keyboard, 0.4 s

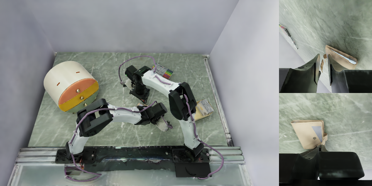R 60 886 481, -3 100 2, 53 0 85, 0. L 109 916 439, 38 78 50, -47 63 -62, 18. Camera 948, 3 85 52, 100 -4 0

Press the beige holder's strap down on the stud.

R> a1 w1
